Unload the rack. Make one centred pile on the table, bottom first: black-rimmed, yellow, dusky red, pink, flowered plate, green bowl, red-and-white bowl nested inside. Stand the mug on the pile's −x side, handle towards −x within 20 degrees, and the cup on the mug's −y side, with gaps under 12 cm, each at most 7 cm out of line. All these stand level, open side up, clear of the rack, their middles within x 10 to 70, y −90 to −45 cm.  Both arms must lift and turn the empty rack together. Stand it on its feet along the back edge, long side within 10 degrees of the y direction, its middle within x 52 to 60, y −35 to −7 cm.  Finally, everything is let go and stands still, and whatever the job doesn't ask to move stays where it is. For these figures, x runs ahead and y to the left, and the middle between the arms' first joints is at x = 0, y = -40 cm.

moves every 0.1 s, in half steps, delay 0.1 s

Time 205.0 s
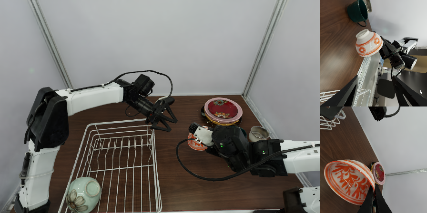C538 R549621364490538592543418539004 L511616360581542458529410467069

R550530509459514506497 L440556424526520535500
R541520506466512506497 L445558433518516533500
R545520505465516507497 L437552431521518534500
R541522498461516510497 L430552428525518537500
R534516498466514509497 L436554438519516535500
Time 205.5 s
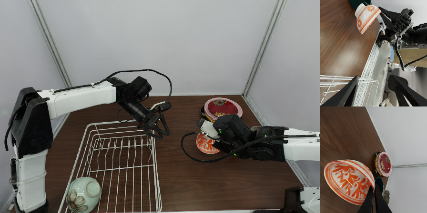C538 R557626366497557582548429551004 L503618350571558460535421449069

R537516499462518511497 L429552433522518536500
R532522495458516512497 L424552436525522537500
R526522493463514508497 L428558443517518536500
R525520492461516512497 L422554442520520537500
R522520486459516513497 L417554441521522539500
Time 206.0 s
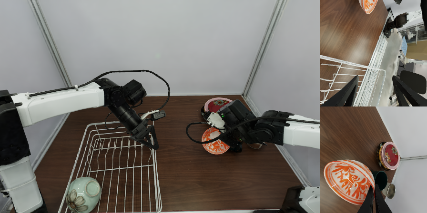C538 R563627368501572570557443559004 L493619341560571465537436433069

R519516489463514513497 L423556446517518536500
R519516489462516514497 L415554444518520538500
R516518483458516516497 L409556447522522540500
R511516484462514514497 L418556454517520539500
R511514484461516517497 L413556453519522540500
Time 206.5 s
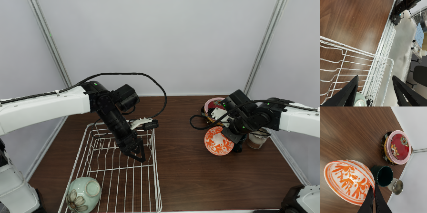C538 R567629369501585553568460562004 L482622332547583472535453419069

R509516480456516520497 L405558455522524540500
R507514481464514517497 L413558461517520539500
R506516480459516518497 L406554461519522542500
R503520475454514521497 L403554463522522543500
R502516476459512518497 L412556467516518542500
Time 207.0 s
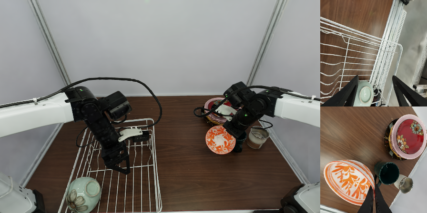C538 R569630369496593536576479561004 L471625326535592481530470409069

R503520475459514521497 L403556468520520544500
R501520467457514522497 L404552474522522543500
R497516469460512519497 L413554476518520541500
R498518471459514518497 L414550478516520542500
R495518465460512519497 L421546485516518542500
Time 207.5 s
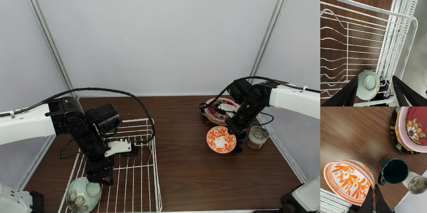C538 R571633369490597520582497556004 L460628322523597492522487403069

R496518463460512519497 L422548484514516543500
R499514463465510516497 L428544485512514539500
R496510463467508515497 L433540487511512538500
R494508464469508514497 L437538489507510535500
R493508465469508514497 L440538490507510535500
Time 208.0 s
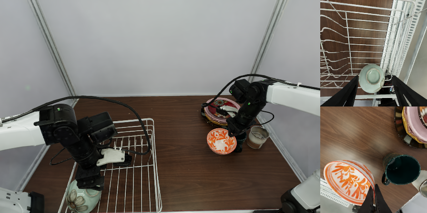C538 R572636368484598508585510551004 L454630320514599500514498401069

R494510464469508514497 L441538491507510535500
R494508464471508513497 L445536491506510534500
R494506464472508512497 L445534491505510535500
R494504464472506512497 L446532493505510535500
R493502465474506511497 L451532492504508533500
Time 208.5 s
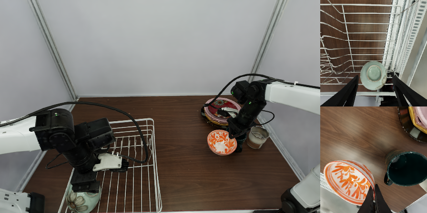C538 R573637367480598501586517547004 L451632319509600504510503401069

R492500467477504509497 L454530493502506529500
R490498469479502508497 L456528494501504528500
R490496469482502509497 L459526494499502526500
R490498469483502506497 L459528494498502527500
R494498471484502505497 L461528493498502527500
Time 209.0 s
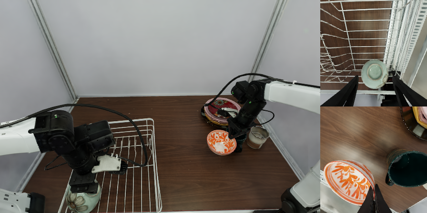C538 R572637366477597498586521546004 L449632319506600506508506400069

R497500476488502503497 L465524493497502523500
R498500485492502502497 L476518496499502517500
R499500494 L487510498499500510500
L496504500
hold
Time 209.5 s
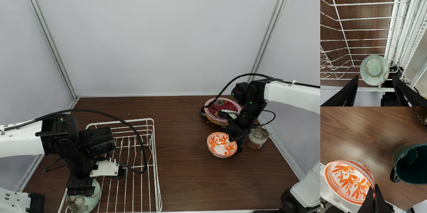C538 R571637363475597492586526543004 L445635318496600506507506400069

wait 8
R501506502 L502506499
R501512502 L500514500
R500528500 L497528499499500503500
R501544497 L496542500
R501562495497502499497 L499546503
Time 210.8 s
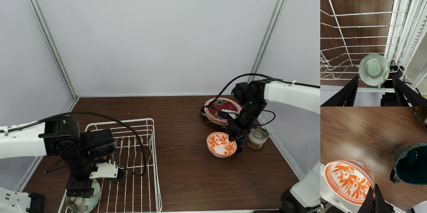C538 R571638363475597493586525543004 L443638317493600504506505400069

R501568495 L503546505
R501558497 L508534509
R498548501 L511524510504500495500
R498540501 L511516510504502495500
R499538498500502500497 L510514508
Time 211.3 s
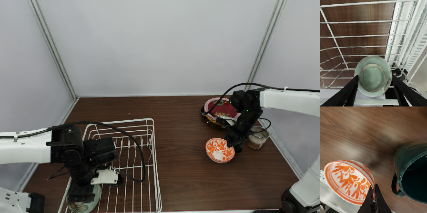C538 R571647363475597492587526542004 L442644317493600504506505400069

R500538496 L505512509
R500530493 L505510509
R500528493 L504506507
R501528490 L504504507
R501530490 L502504508
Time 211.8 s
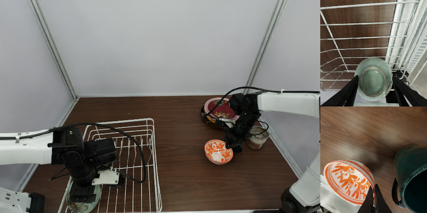C538 R571651364475597493587525542004 L443645317493600505506505400069

R502528487 L502504508
R501524490 L501504506
R501520490 L500504504
R501516490
R502516487
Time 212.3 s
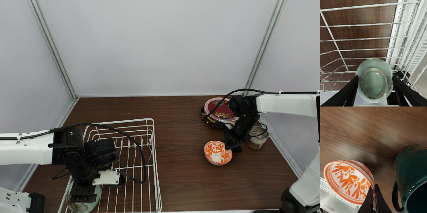C538 R571653364475597493587525542004 L443646318494600505505506400069

R502516487
R502516487
R502512487
R500508493
hold
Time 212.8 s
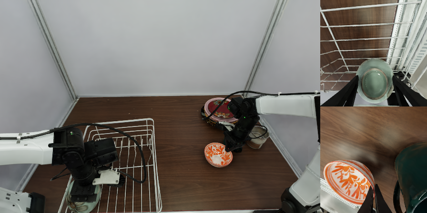C538 R572655362476597492587526541004 L443646318494600506505506400069

hold
hold
hold
hold
hold
R499498498500500500517 L499500498500498500460
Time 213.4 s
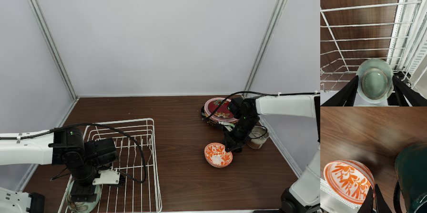C538 R572655362475597492587526541004 L443646318494600506505506400069

R499498498500502500517 L499500498500498500460
R502494499500500500515 L501498497499498503460
R505490501 L501498497498500504460
R508474502 L505496497498500508460
R511460503 L509494499498500513460
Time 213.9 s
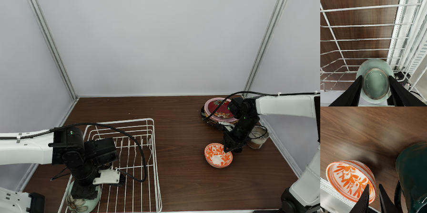C538 R571655362475596492587526541019 L444646318494600505506506400054

R514442508 L513490499500500519490
R517426513 L515486498501502521490
R517428513507498500500 L515478498501502521490
R518436506506498499500 L516472500501500518490
R513454499 L513452499503498512490
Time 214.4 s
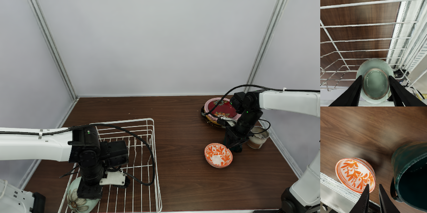C538 R573647363474596492588527539019 L445646318480598504504505400054

R512466500 L512434500504498507490
R509474504504496500500 L504418500503496501490
R509474506507496500500 L495416499
R508474509507496500500 L486424497501496502490
R506474510509496499500 L482440494
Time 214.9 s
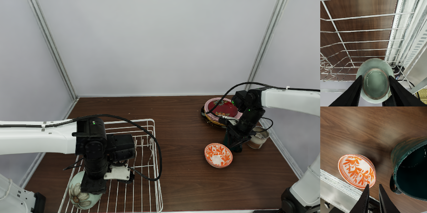C538 R573646362475596490588527538019 L449637319480598505504506400054

R505476509507496500500 L482446494502498499490
R503486505506496499500 L484446493
R504496502 L488444496503498493490
R504502500 L491444496503498493490
R503504501 L491448496503498493490
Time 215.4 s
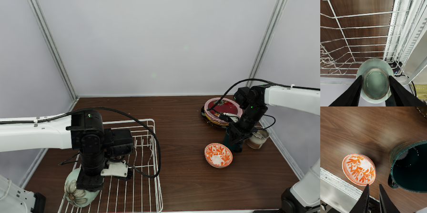C538 R574643363474596493587526541019 L448632319480598505504505400054

R503504501 L491456496501498495490
R501504502 L491456496503498493490
L491454496502498492490
L491454496502498492490
L492460495502498492490
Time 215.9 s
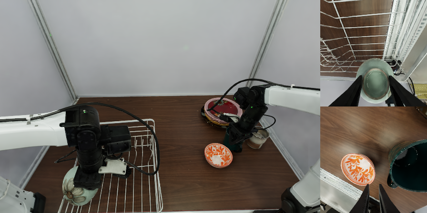C538 R574643363475597493587525542019 L448629319481598505504506400054

L492466495500498493490
L492470495501498495490
L495472496501498495490
L495472496501498495490
L495474496501498495490
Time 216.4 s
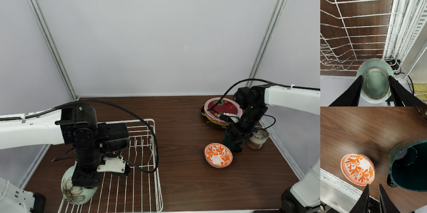C538 R574643363475597493587525542019 L447627319482598505504506400054

L495482496
L495494496
L501500497
L504504500
L504504500
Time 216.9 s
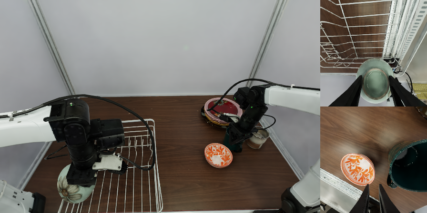C538 R574643363475597493587525542019 L446624318484598506504507400054

L505504501
L504504502
L504504502
L504504502
L504504502
L504502502
L503502501
L503502501
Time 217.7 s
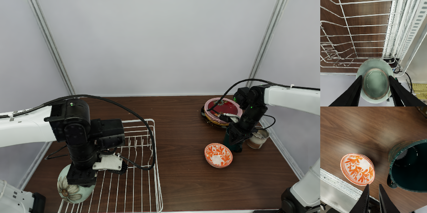C538 R574643363475597493587525541019 L446624318483598506505507400054

hold
hold
hold
hold
hold
R497498499502498499512 L503498498496498498490
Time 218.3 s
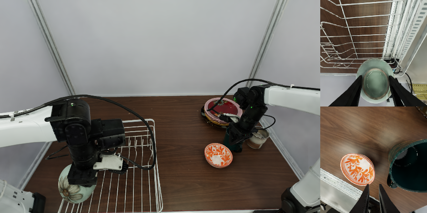C538 R574643363475597493588525541019 L447624319484599506505507400054

R494498501505498497512 L505496497494496494490
R483494503514494492509 L515488493488490488490
R475488506522490486500 L523480491485484483490
R463478508533486482500 L535468488480476475490
R460466511541486479500 L542462484475472471490
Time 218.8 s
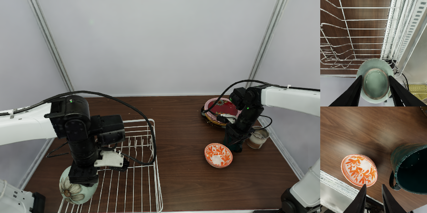C538 R570643363481598496586519547031 L449622318490600500512501401054

R459452509549488480500 L551456483471468468490
R461446505550490479500 L555454483468468466490
R463438501553492479500 L561450484464468468490
R466432497554494481500 L563448485463468466490
R468422494556494485500 L570444488462468465490
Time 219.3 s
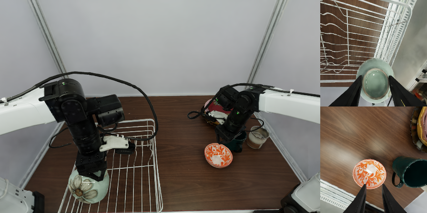C538 R559634360491598520579495561031 L459614318511598486530483406054

R470412493559494485500 L574440490460466466490
R476400491561494489500 L577434495459466464490
R478390490562494490500 L579432499458466462490
R486378488561494493500 L581428502458468462490
R491372485561492496500 L583424506457468461490
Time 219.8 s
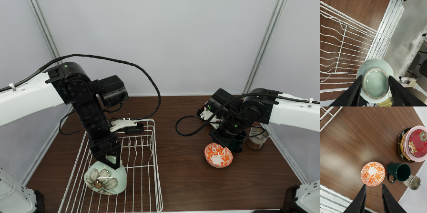C538 R550621354493588547570471565031 L470605321531591472545460420054

R500370481560492494500 L589418516458470458490
R505372481560490494500 L590416520457470456490
R507370481560490494500 L589412528456472454490
R510372482559490497500 L590408529457472453490
R508370483559488497500 L589404535456474452490
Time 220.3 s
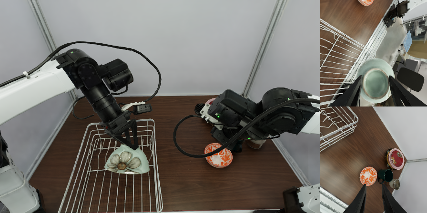C538 R545602347486571569560450563031 L484595328552578464552438441054

R508370486559486497500 L587400539455476450490
R503370486561486496500 L583394543453478449490
R500370488561486496500 L581392549453480449490
R490372487562486495500 L576388552453482449490
R481372488562486495500 L573384554452486448490
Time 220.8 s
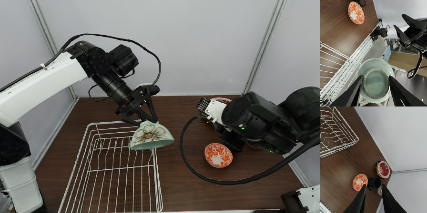C538 R541584340475550583548432555031 L497584339572558462549419469054

R464372487563488499500 L567378560452490448490
R448372485562488502500 L562374563452492448490
R438382486559494504500 L554374561454496451490
R432392488554498504500 L545376555456500454490
R445416494543504505500 L532388537466506460490
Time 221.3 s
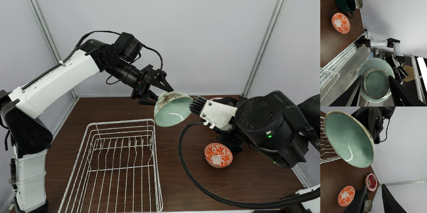C538 R530568335464524590539416538031 L509573354586533462536407502054

R453434496537508503500 L525390525472510461490
R461450498530510503500 L517396516478510464490
R466462497527510502500 L512398512483510468490
R473470498521510504500 L506416506490512471490
R483476499516510504500 L504428502493512476490
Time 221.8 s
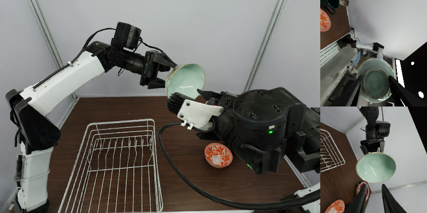C538 R520561334464508593538410523031 L514561361591515461524405521054

R489476502515510505500 L502438499496510479490
R494482501512508504500 L501448497499508482490
R494488501509508504500 L499454498500508484490
R494490501509506504500 L498456497500508484490
R494492501507506503500 L497458495502506485490
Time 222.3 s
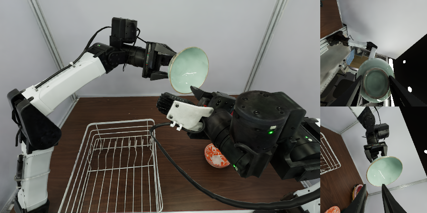C538 R516558334465502594539409516031 L515554363591507460520406528054

R497496502507506503500 L498460497502504485490
R499496503507506503500 L494462494505504485490
R504496502505506504500 L493464493508504486490
R507498503504506502500 L491468489511504487490
R507498503502506503500 L490472487513504487490
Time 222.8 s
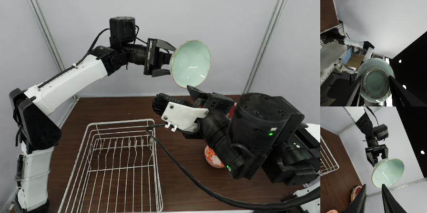C538 R515557334466499594539409513031 L516553364591503460518407533054

R507500503 L491474489514504489490
R505502501 L490474487514504489490
R504502502 L490472487514504489490
L491474489513502490490
L492478491509500492490
